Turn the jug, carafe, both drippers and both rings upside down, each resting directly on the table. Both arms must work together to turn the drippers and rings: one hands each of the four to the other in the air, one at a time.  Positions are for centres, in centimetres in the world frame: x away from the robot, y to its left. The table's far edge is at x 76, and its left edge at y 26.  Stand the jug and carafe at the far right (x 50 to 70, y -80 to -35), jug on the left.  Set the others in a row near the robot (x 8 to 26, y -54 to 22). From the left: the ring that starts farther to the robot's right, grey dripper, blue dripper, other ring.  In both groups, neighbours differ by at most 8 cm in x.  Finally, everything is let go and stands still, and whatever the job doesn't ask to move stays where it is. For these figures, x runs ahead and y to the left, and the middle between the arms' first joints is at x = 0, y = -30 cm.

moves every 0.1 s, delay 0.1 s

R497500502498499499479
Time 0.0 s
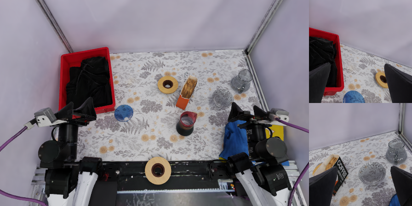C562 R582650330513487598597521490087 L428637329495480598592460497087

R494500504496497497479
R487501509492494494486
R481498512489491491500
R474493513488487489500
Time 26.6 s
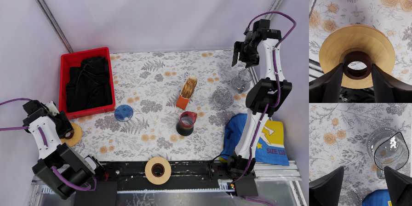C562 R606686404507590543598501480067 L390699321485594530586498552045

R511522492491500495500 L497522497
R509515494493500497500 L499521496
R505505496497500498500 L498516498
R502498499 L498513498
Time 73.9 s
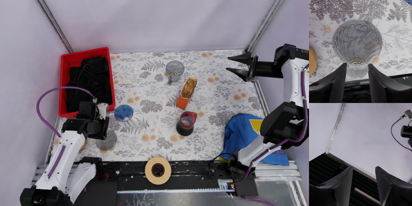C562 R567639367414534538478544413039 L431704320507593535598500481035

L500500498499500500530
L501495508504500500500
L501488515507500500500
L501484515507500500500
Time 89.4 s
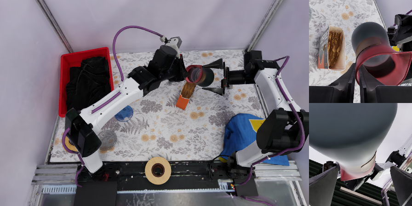C562 R543651360409536520497543410086 L529650367564546562576451458006

R488498513507505496500
R491499513506505496500
R492499512506505496500
R493498510506505496500
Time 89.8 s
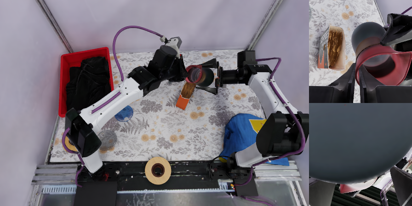C562 R538652362409535521497545411086 L529650367564546562576451458006

R494498508506505496500
R496496507506504495500
R496495507507504495500
R496496507507504496500
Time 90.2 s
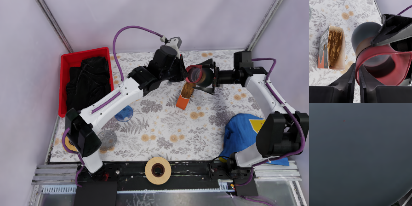C562 R535654363409535521496544410086 L529650367564546561576451458006

R498496507507504496500
R499495506506504496500
R500494504506503496500
R500494504506503496500
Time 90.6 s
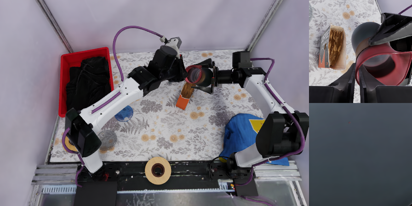C562 R534654364409535522496545411086 L529651367563547562577451458006

R500494503506503496500
R500494503506503496500
R501493503506503497500
R501494502505502498500
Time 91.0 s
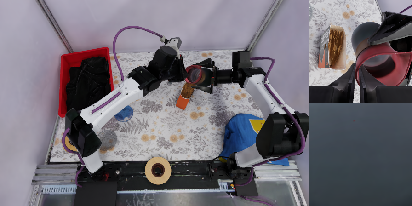C562 R534654364410536523496546411086 L529651367563547561577451458006

R502497503503502499500
R501500502
R501501502
hold
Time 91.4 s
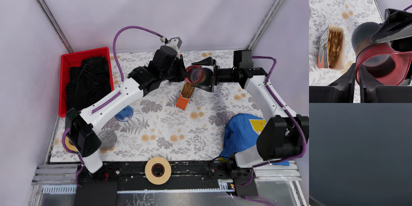C562 R534652365411537527495550414086 L529651367564546561576451458006

hold
hold
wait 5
R501501499499500500460
R501501500499500500460
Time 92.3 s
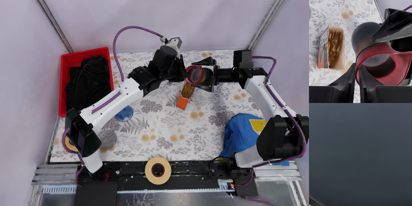C562 R534652365411537527495550414080 L529651367564546561576451457006

R500501500499500500460
R500500500499500500460
R500501500499499500460
R501501500499500500460
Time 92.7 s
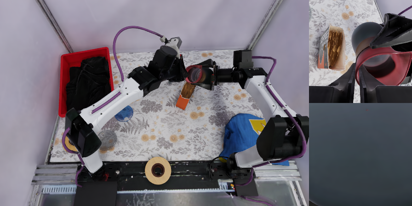C562 R534652365411537527495550414070 L529650367564546562576451458006

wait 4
L499500500500500500529
L499499500500500500529
L499499500500500500525
R500498502 L498502499
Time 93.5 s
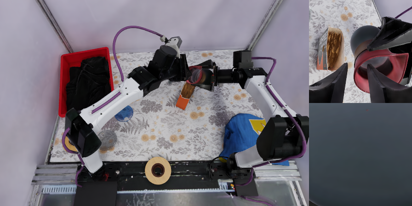C562 R534653364411538526495548412070 L529650367564545562576451457033

R500497502503499500490 L494500497
R500497502504499500490 L491497495
R499496502504499500490 L481493485497500503500
R499495501504500500490 L473492474496501505500
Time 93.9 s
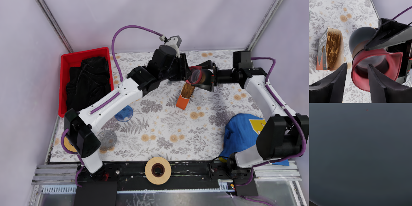C562 R534654364411538525495547412070 L529648366565544562575450457034

R501495502505500499490 L472506465493502509500
R503496504506501498490 L474522460490502512500
R504497505507501497490 L479538461488502514500
R507498507509502495490 L483551462487502517500
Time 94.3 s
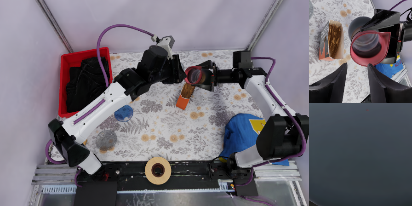C562 R534654365411538525496548413070 L521642357565546561575451457034

R510499510512503493490 L483554463487502517500
R513501512513504491490 L481551465488501517500
R511501510511504492490 L482539474491500513500
R511501511512504491490 L481535475492499513500
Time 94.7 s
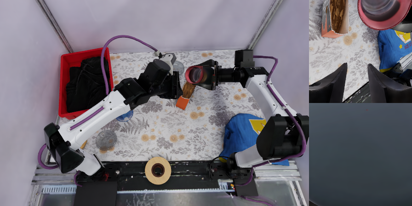C562 R536654367414541530497555417070 L518654346562559552579456457034

R513502512513504490490 L480537474493499514500
R515502514516504489490 L478542469492499516500
R513500512514503491490 L481537475493499514500
R514501513514503490490 L480537475493499514500
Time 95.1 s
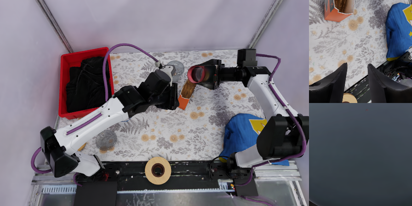C562 R539656369417544535499562421070 L515661338558566548581460457034

R514501513515503489490 L479537475493499514500
R516502516516504487490 L476542469493500516500
R514502514514503489490 L479535474494500514500
R515502515514503489490 L479535474494500515500
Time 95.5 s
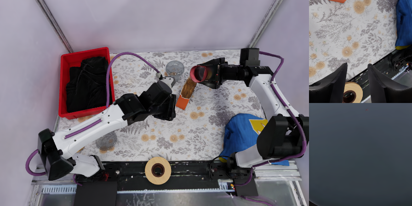C562 R543657371422547541503569428070 L512668330553573543583465456034

R516502516515503488490 L478535473495500515500
R518503518516503487490 L476540468495502517500
R515502516513503489490 L478535473495501515500
R515503517514503488490 L477534475496501515500
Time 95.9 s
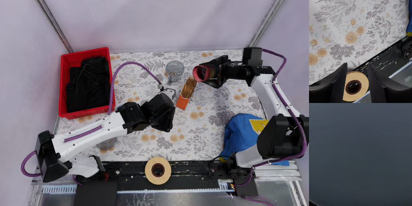C562 R547659374428550548510576436070 L508677319547580537584472453034

R516504518514503487490 L477534474497502515500
R519505520515503486490 L474539469497503517500
R517503518513503488490 L477533474497502515500
R518503519514503487490 L476532476498502515500
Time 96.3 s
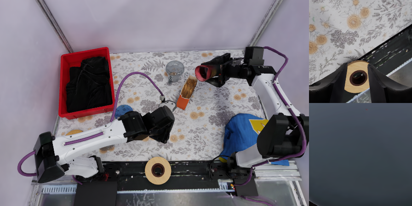C562 R551661377434552554517580443070 L505684310542585531583478448034

R518503519515502486490 L475533475499503515500
R520503521516502485490 L472537470499505517500
R517502519514502487490 L475531475500504515500
R518503521514503486490 L474530477501504515500
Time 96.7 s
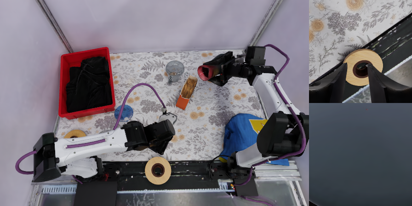C562 R554663380438554558524583449070 L501691302538588528580484443034

R519503522515503485490 L472531478502504515500
R522504524516503483490 L469534475502506516500
R527508529518503480490 L471531477502506515500
R530511532519503477490 L474526483502504513500
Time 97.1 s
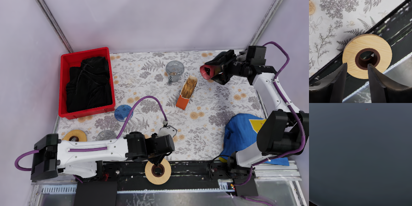C562 R558666384445555563533584456070 L497698293532592524576491436034

R532513535521502475490 L480518493503501510500
R532514537522502474490 L484512499503499508500
R532515538522502473490 L487508504503497507500
R532516538522502472490 L488507505503497507500
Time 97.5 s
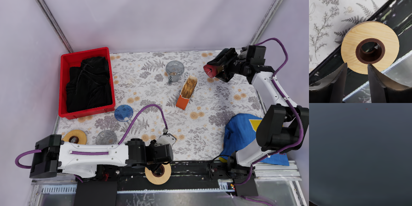C562 R565672392456555571551580469070 L493703288528593522572495431034

R531520538522501472490 L488507505503497507500
R530523537521501472490 L488507504502497507500
R527526537521501472490 L488507503502498507500
R525527536520501472490 L489507502501498506500
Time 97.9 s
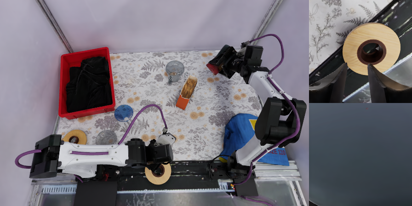C562 R571677400466552578566572481070 L493703289528593524573496432034

R521526536521501472490 L492506501501499505500
R519524536522501472490 L494505500500500504500
R514523534523500471490 L497503500
R511521533523500471490
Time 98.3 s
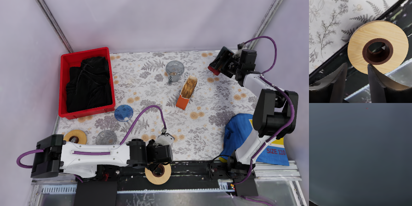C562 R577689408476549584582557490070 L491704289523594526574500433034

R510518530524500471490
R511514529524501472490
R511511525524502472490
R510506522524503474490
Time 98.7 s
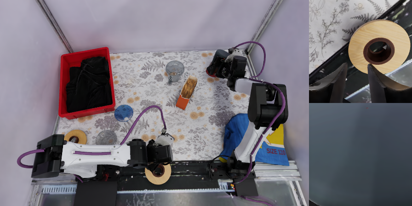C562 R579702415484541590594534501070 L490705289522594525574501433034

R508498517521503479490
R508494513519504482490
R507491511517504485490
R507491509516504488490
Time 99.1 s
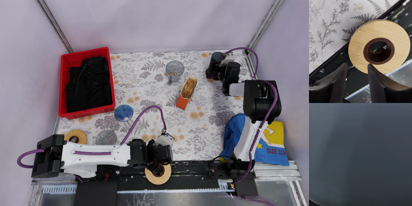C562 R580708418489534594598517506070 L490705289522594525574501433034

R505495507513504490490
R504495505511504492490
R503495504510504493490
R502495503509504494490
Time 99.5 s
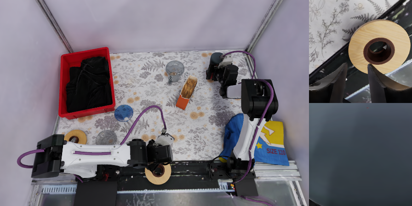C562 R581710420492527596600506506070 L490705289522594525574501433034

R502496502509503495490
R502495501508503496490
R502493501507503497490
R502490501507504498490
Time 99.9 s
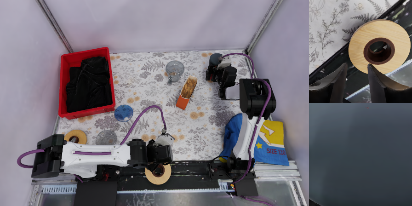C562 R581712420493525597600503506070 L490705289522594525574501432034

R501488501507504499490
R501489501506504499490
R501490500505503499490
R501491500505503499490
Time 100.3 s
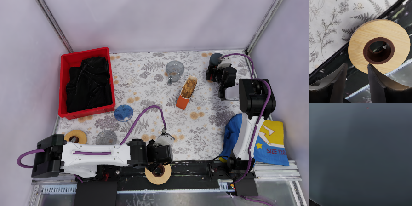C562 R582712420494523597600502505070 L490705289522594525574501432034

R501491501505502500490
R502491502504501500490
R501493502
R500496501
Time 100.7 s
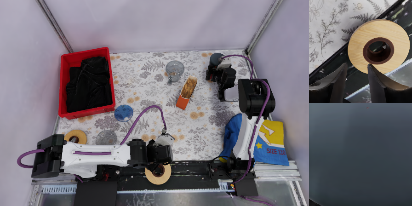C562 R582710420497520598600501503070 L490705289522594525574501432034

R500498501
hold
hold
R500505500 L500511500500499500533
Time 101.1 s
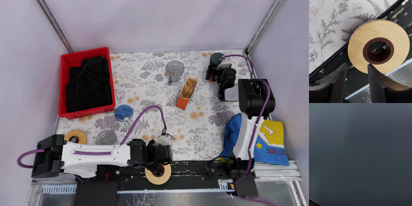C562 R582710420497519598600500503070 L490705289522594525574501432034

R500510500 L500521500500499500533
R500511500 L500521500500499500524
R500514500 L501521501
R500516500 L504517501
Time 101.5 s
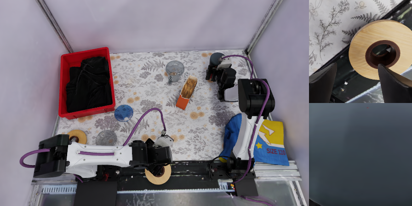C562 R582710421497518598600500503070 L489710289520595525574502432067

R500515500 L504517501
R500513500498500500490 L503517501
R500511500 L503514501
R500510500 L504511501
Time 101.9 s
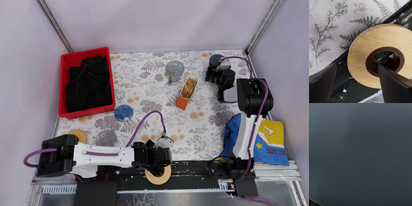C562 R582713420497519598600500503070 L490715289521595525574502432067

R500510500 L502509500
R500511500 L502509500
R500511500 L501510500
R500511501 L500509500
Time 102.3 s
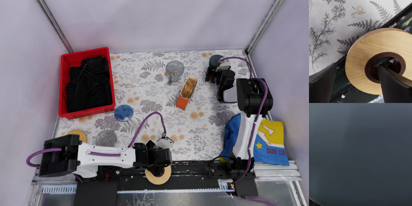C562 R582714420497519598600501503070 L490718289522594525574501432067

R500509501 L500507500
R500508501 L500504500
R500506501 L500502500
R500505501 L499502500
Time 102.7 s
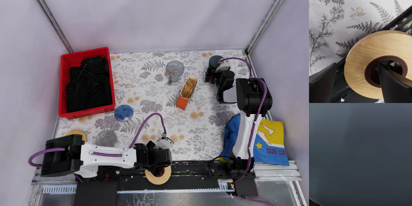C562 R582715420497520598600501503070 L491719289522594525574501432067

R500505501 L498502500
R500505501 L498502500
R500503501 L499501500
R500502501
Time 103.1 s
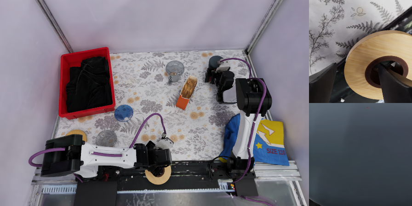C562 R582716420497520598600501503070 L491719289522594525574501432067

R500502501
R500502501
R500502500
R500502500
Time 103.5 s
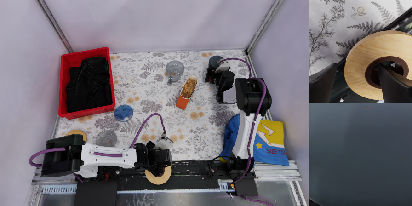C562 R582716420497519598600500503070 L490720289522594525574501433067

R500502499
R500502499
R500502499
R500502499
R500502499
R500502499499500500517 L500500500500500500460
R500502499499500500517 L500500500500500500460
R500502499499500500517 L500500500501500500460
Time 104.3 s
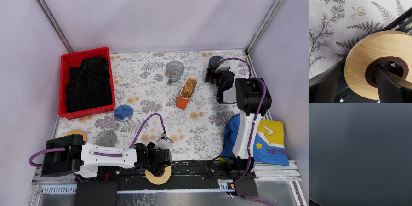C562 R582716421497519598600500503077 L491720289522594525574500433049

R500502498 L499500500501501500461
R500503498 L499500500500501500460
R500503499 L499500500500501500460
R500502499 L499497500
